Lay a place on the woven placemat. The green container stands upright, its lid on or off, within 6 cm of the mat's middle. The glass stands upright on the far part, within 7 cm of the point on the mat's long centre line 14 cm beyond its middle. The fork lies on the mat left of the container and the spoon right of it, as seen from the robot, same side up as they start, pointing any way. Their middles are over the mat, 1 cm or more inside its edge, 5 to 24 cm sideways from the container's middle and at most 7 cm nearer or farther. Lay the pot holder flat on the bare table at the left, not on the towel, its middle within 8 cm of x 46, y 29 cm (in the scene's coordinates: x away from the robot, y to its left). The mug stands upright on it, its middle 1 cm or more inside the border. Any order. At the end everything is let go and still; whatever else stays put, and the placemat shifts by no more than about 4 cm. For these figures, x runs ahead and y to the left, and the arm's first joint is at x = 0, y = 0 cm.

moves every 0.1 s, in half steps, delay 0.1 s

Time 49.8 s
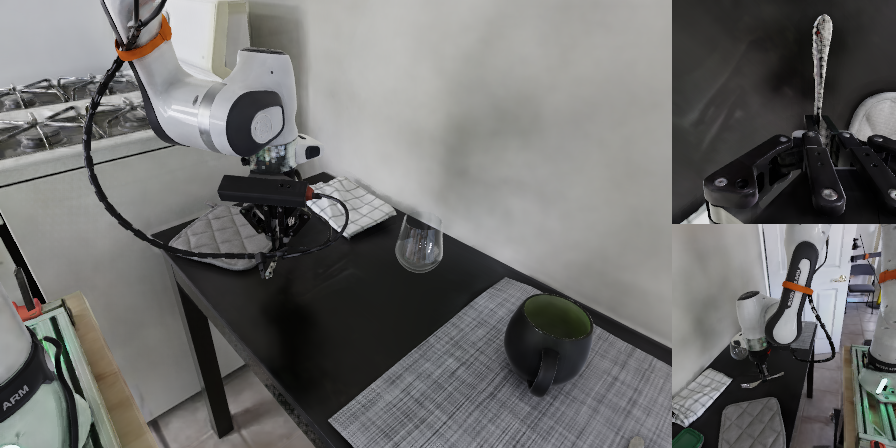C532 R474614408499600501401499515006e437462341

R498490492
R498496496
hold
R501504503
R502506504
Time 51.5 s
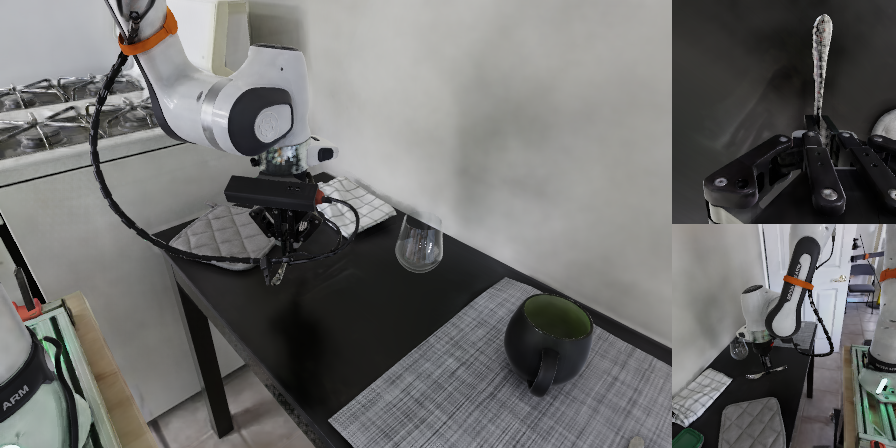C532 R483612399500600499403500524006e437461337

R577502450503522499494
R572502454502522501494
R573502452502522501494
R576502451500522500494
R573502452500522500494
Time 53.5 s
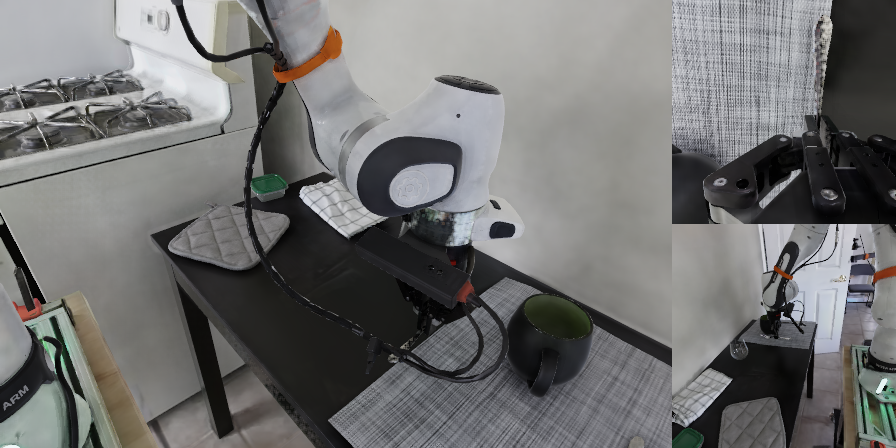C532 R536615356500600500431500572006e456469328

R530536491499512502494
R519536500500508500494
R512530503500506500494
R511526505
R511524505499506497494
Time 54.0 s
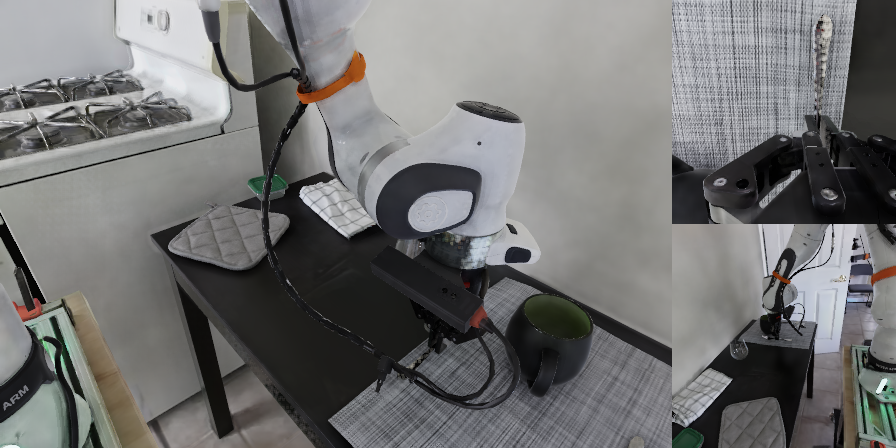C532 R538621355498600500433499574006e461473328

R514522504500506496494
R514518504500504496494
R514518504500504496494
R514520504500504496494
R516518505499504494494
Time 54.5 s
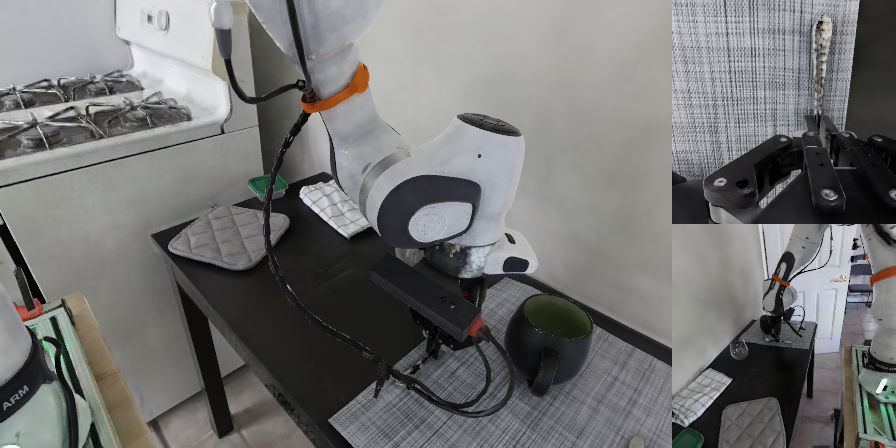C532 R538623355497600500434498575006e463475328

R516514505499504494494
R516508505500504493494
R514504504500504493518
R514502504499504494518
R512502503499502494517
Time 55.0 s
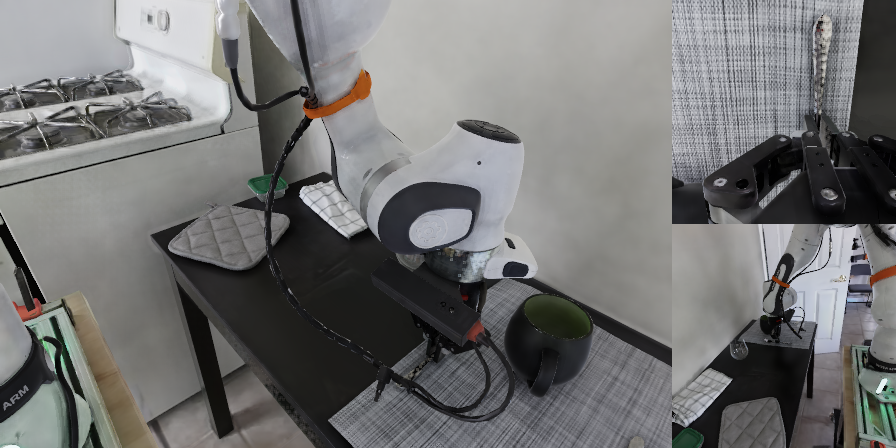C532 R539625355498600500434498575015e464476328

R510504504499502494508
R505504503
R502504501
hold
R500500496
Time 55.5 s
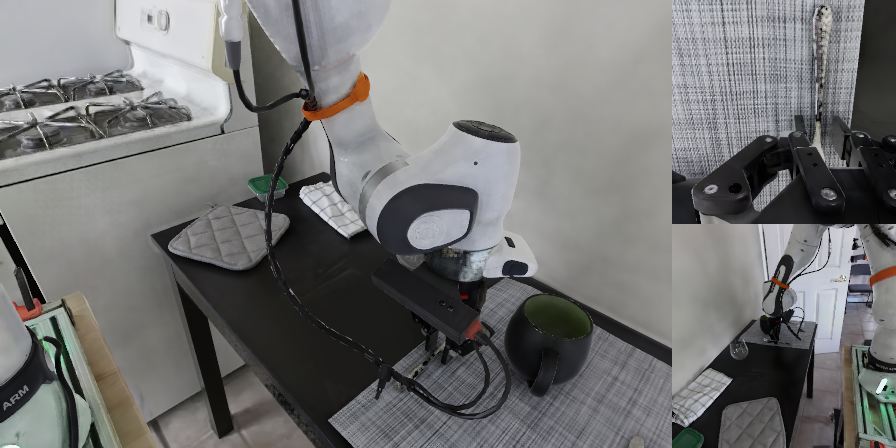C532 R540625356500600500435500576024e464476329

R500498496
hold
hold
hold
hold
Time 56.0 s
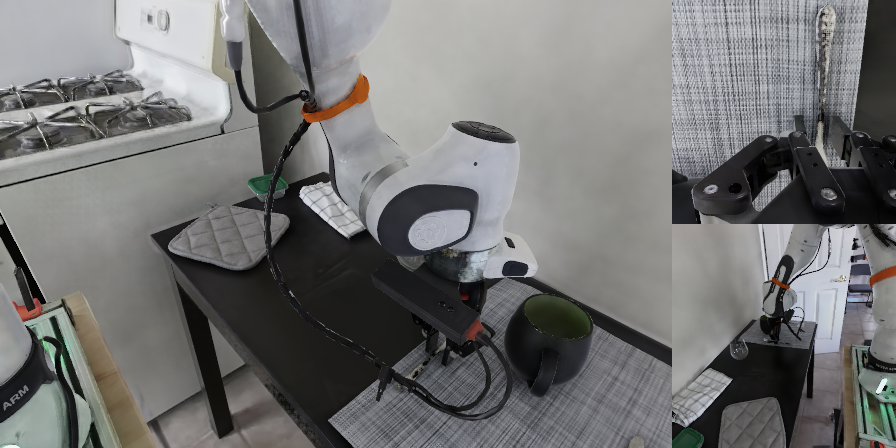C532 R540625355500600500435500576024e463475329

R498474499
R498450499502502501500
R502408501505516503510
R500372500508530505510
R502348501512540510507
R505338503514544511500
R515354507514540511500
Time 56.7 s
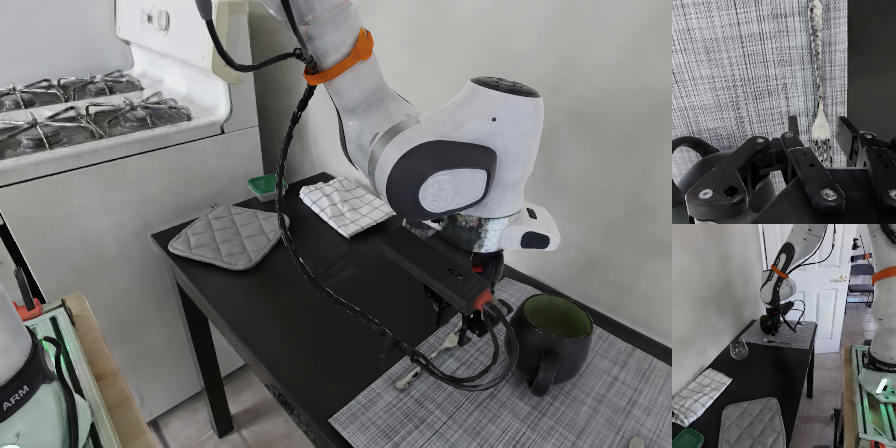C532 R545607355501600503448498586034e457470327

R522376510515538510500
R540410516515536510500
R556436517516534512500
R560456517516530512500
R574478519516530512500
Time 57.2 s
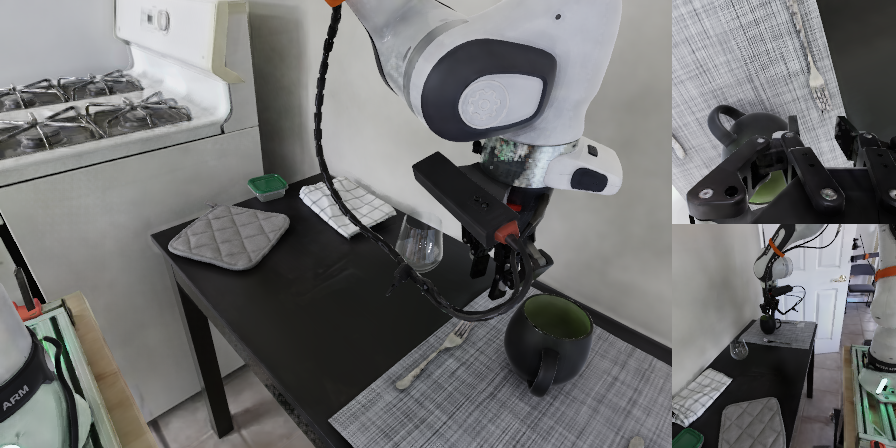C532 R554589355502600509469492595034e452466325

R577494521514528511500
R574506521513526513500
R564508522511522512500
R554508520511518512500
R544504521512514510500
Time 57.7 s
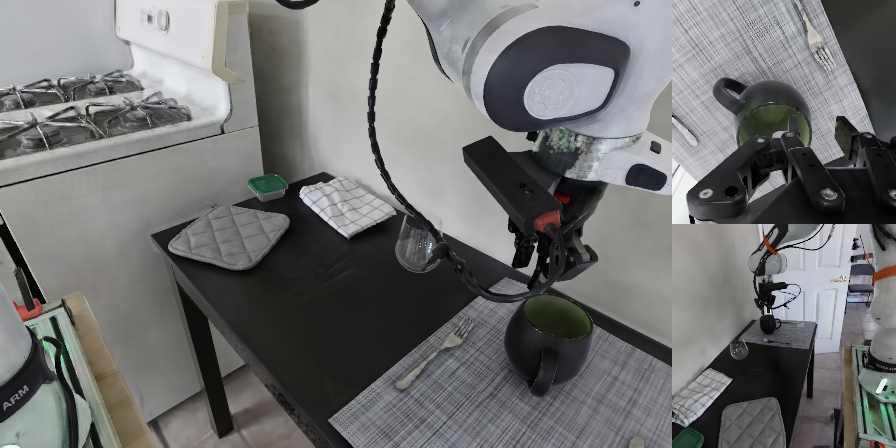C532 R566588356502599513483488598034e459471325

R535500520511512509500
R527498517511510509500
R523496517511508509500
R515496517509506508500
R514496516509506508500
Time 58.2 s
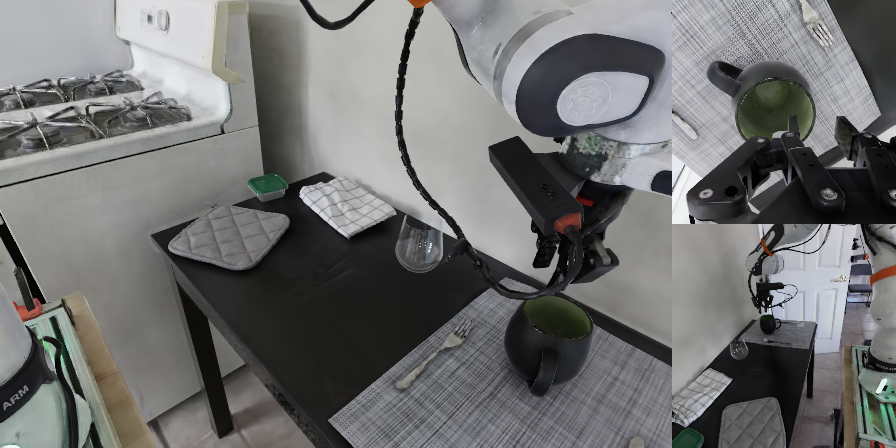C532 R573588357502599515490485598034e464475326

R514498516509506508500
R512498515509506508500
R507498514509504508500
R503498514509502508500
R498498515509500508500
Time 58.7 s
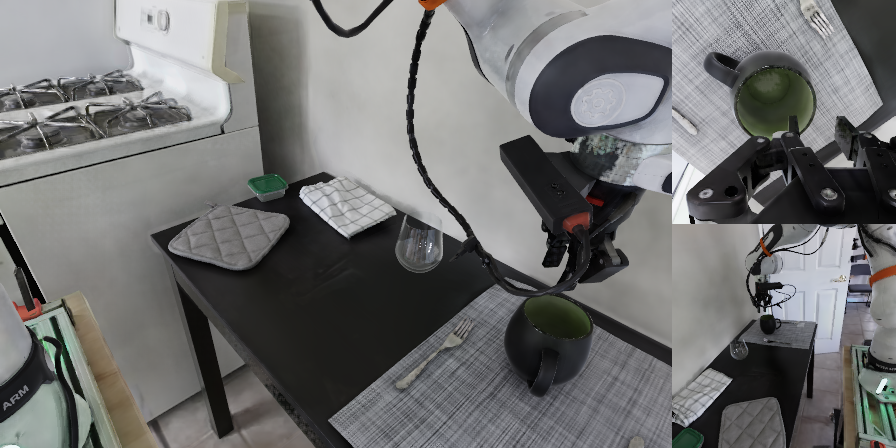C532 R575589357502599515493485599034e466477326

R496496514509500508500
R494496513509500508500
R494496513509500508500
R496496510506498506500
R498498506504498505500
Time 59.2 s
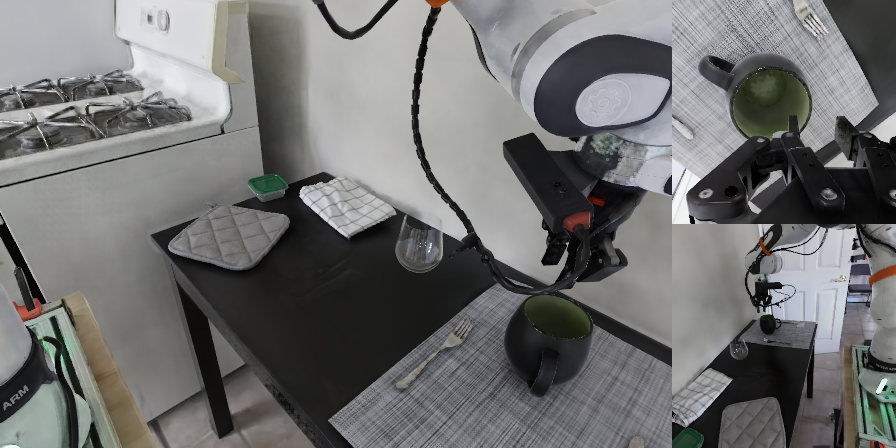C532 R575588358500598518495482598034e466477326

R500500504
hold
hold
hold
hold
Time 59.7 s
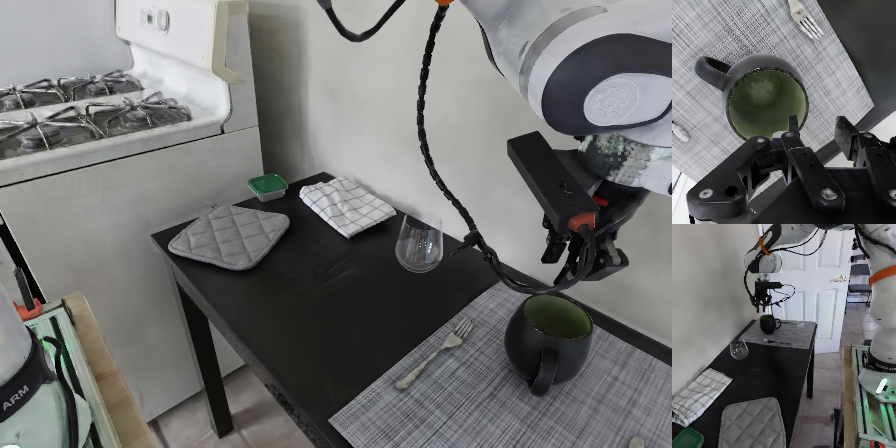C532 R575588358498598519494481598034e467478326

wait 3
R497520501
R496542502
R496566507
R498584511
R503582514
R504572512500500493500
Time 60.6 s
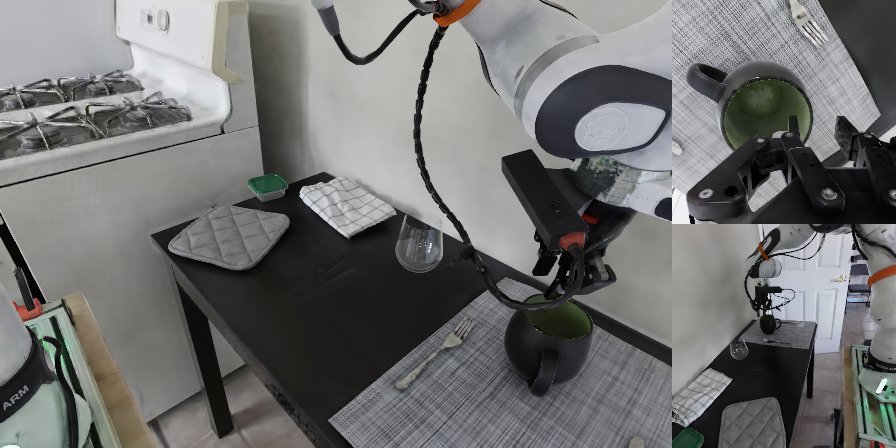C532 R574598360496598519494481598034e470481326

R505552510500500493500
R504536509500500493500
R503520507500502493500
R504510505500502493500
R503506502499502494500
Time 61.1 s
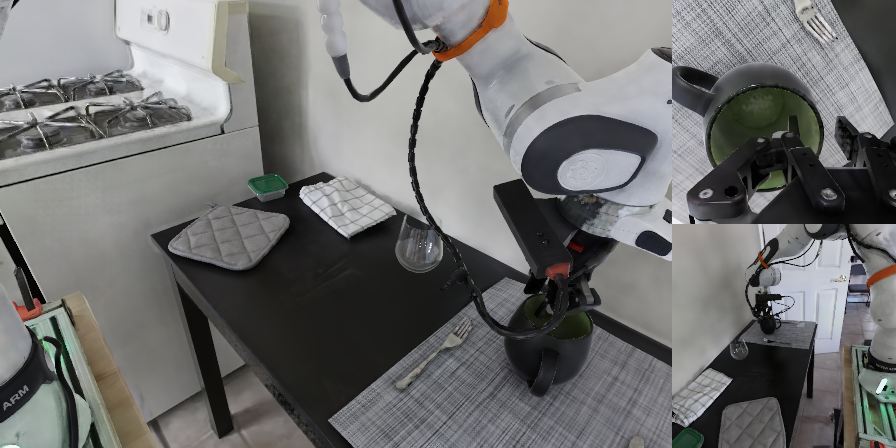C532 R574605361496598520494480598034e473485327

R503504502499500494500
R503504502499500494466
R503504502499500494466
R501504503499500494469
R497504501498500496479
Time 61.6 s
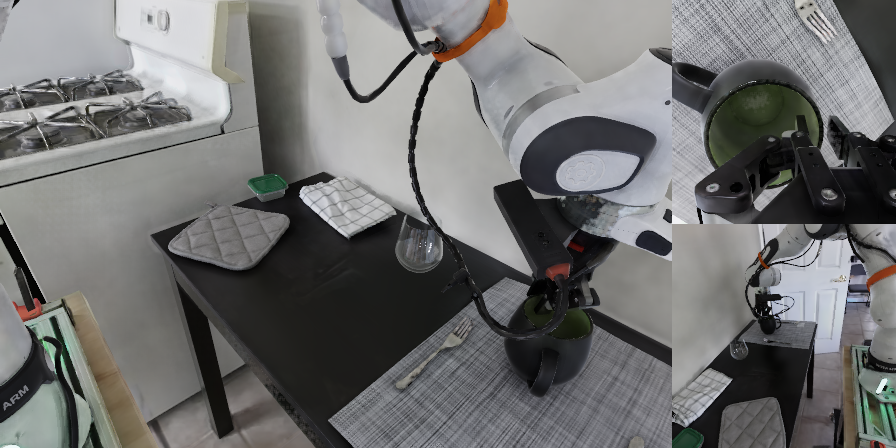C532 R575605361498598520494480598011e473485327

R496502500498500499489
R497502498498500499493
R497492498498500499493
R497484498498500499493
R497460498
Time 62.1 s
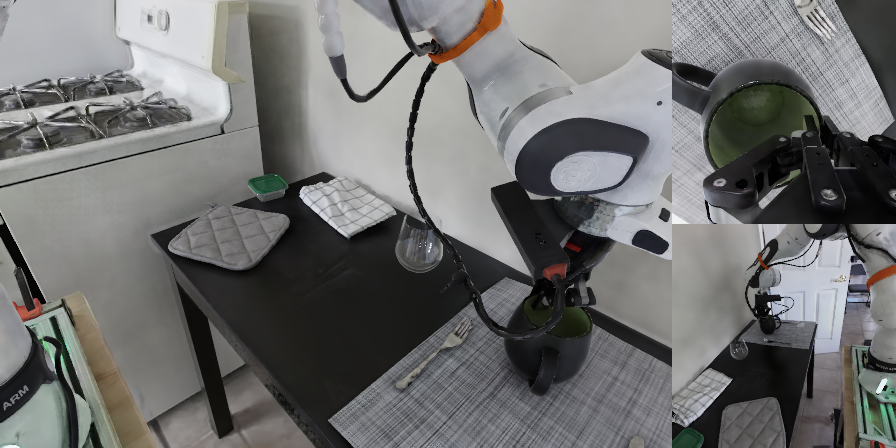C532 R575605362498598519493481598007e472484327

R497438498
R497422498
R496410495
R490416494
R485430493
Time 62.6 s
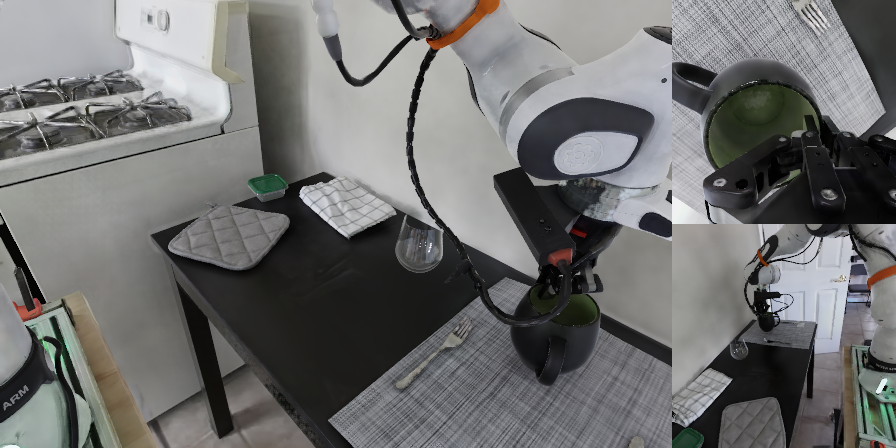C532 R576598362501598519492481598007e471482327

R485448493498502506493
R485462493498502506493
R485470493498504506493
R487472494498504506493
R487472494498504506493
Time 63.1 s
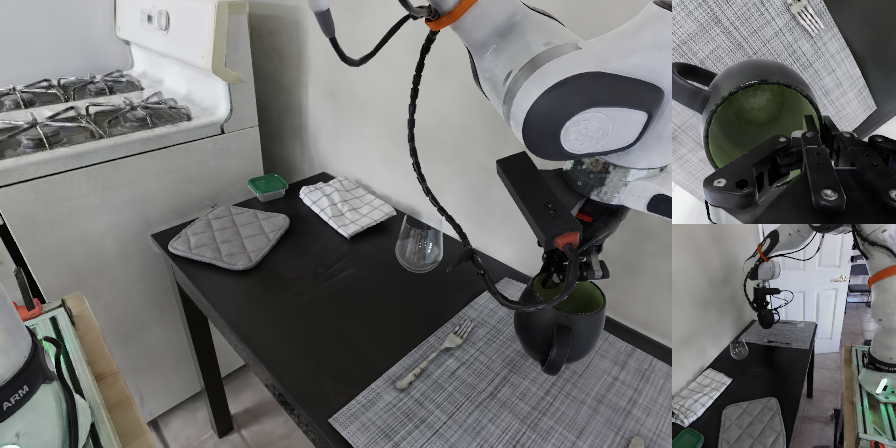C532 R576595362501598519492481598007e469480327

R489470495500504504493
R490472496
R495478497
R495488497
hold
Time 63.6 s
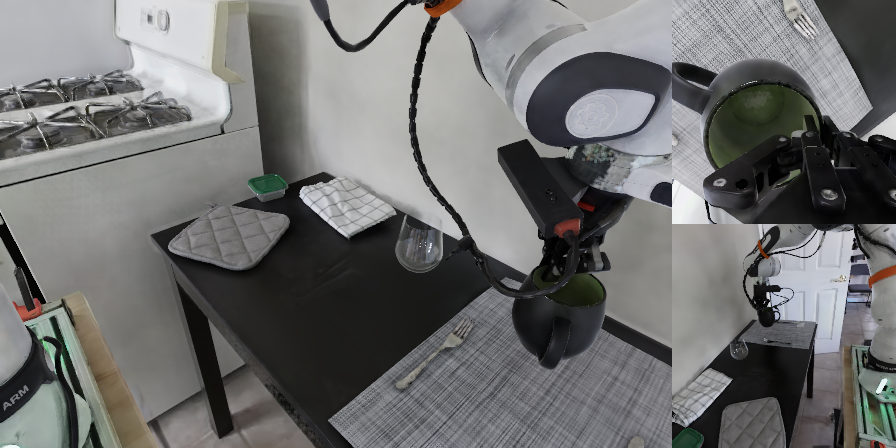C532 R574591361499598519494481598007e467478327

R498506499
R501510498
R503508499
R504504500
R507502500
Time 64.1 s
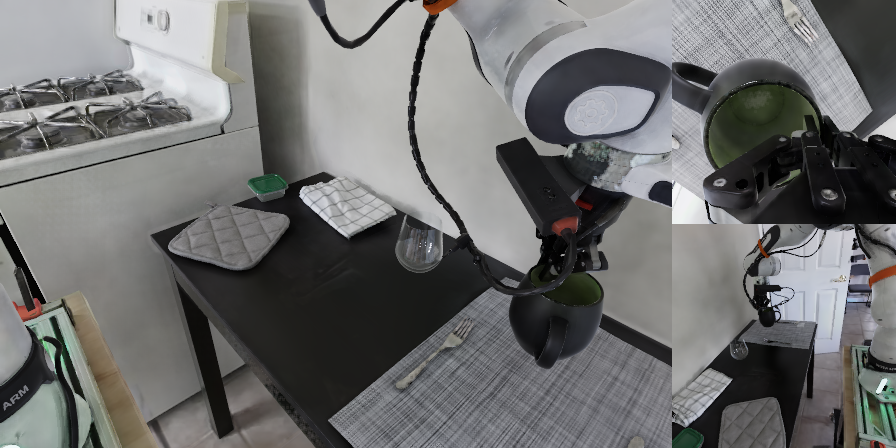C532 R574591361499598519494481598007e467478327

R507502500
R507502500
R507502500
R507502500
R486502510500494500493
R465500521500488500493
R440500535500480500493
R417496544500476500493
R404492546499474497493
R398486544499474497493
R393486541499472494493
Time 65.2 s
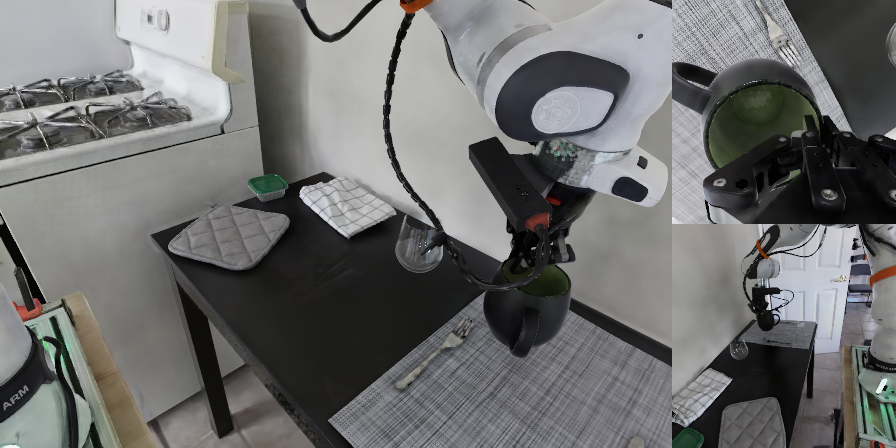C532 R564593368495598519485480597007e464475328

R395486538499472494493
R394488536499472494493
R394488536500472496493
R396488536500474496493
R396488536500474496493
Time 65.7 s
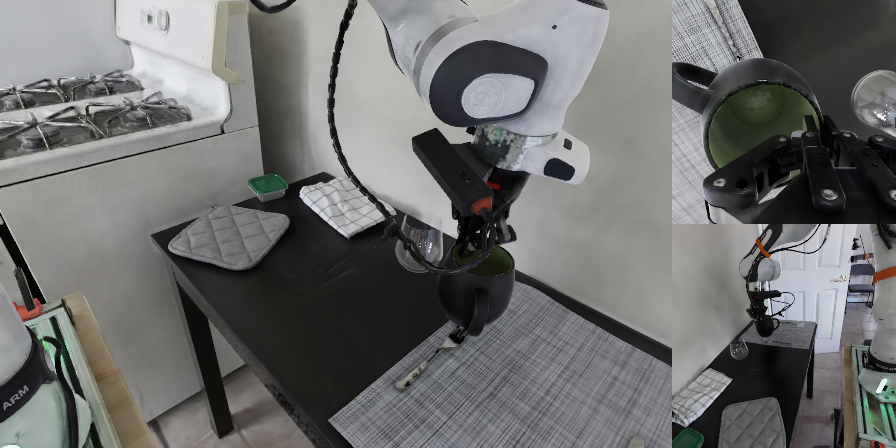C532 R546592378492598518469480593007e455468330

R398488537500474496493
R398488537500474496493
R400488538500474496493
R400488538502474494493
R401488539503474495493
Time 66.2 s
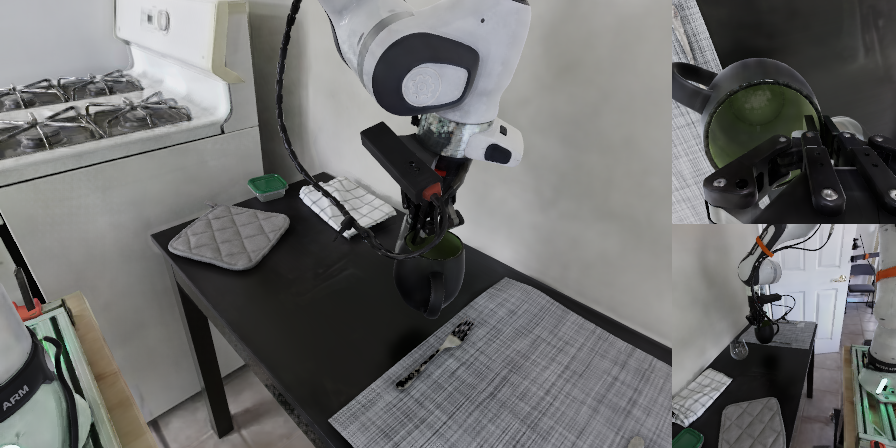C532 R529592386489598516455481587007e447464331

R401488539503474495493
R401488539503474495493
R403488537503474495493
R403488537503474495493
R403488537503474495493
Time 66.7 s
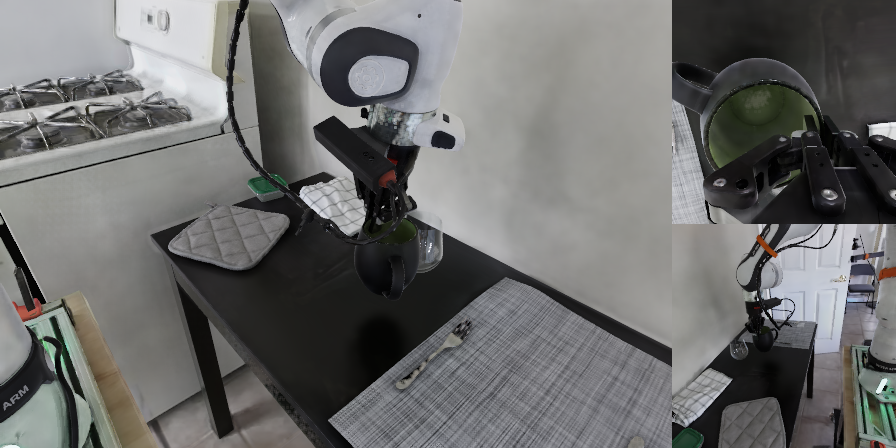C532 R512592395486598514442481579007e439461332

R404488538503474495493
R404488538503474495493
R406488540503474495493
R407488538503474495493
R407490538503474495493
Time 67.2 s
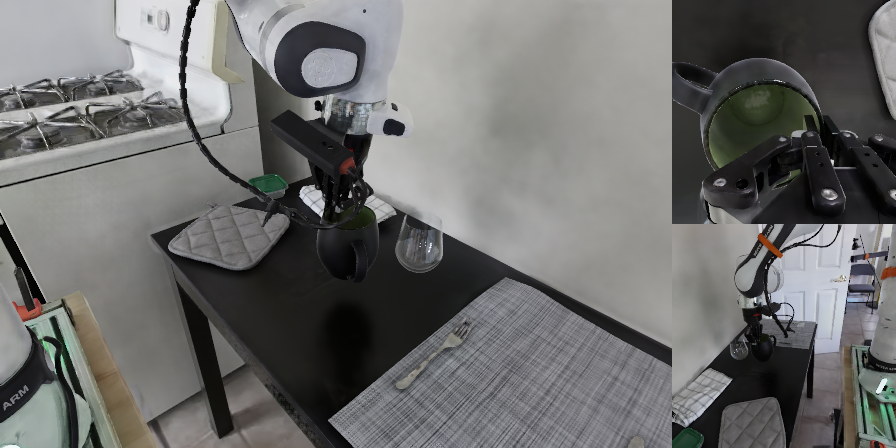C532 R496592403484598512431480569007e432459333

R408490536503474495493
R410490537503476495493
R410490537505476496493
R410490537505474496493
R413490537505474496493
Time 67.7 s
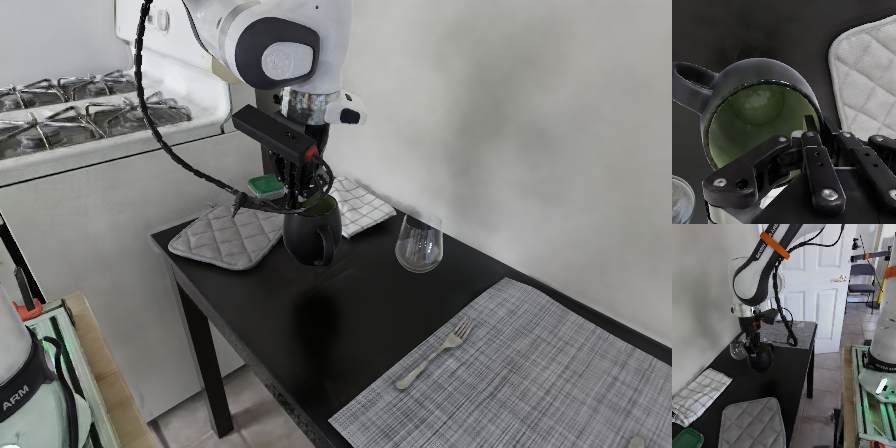C532 R479592412482598510421480558007e426457334

R411490538503474495493
R411490538503474495493
R411490538505476496493
R411492538505476496493
R413492539505476496493
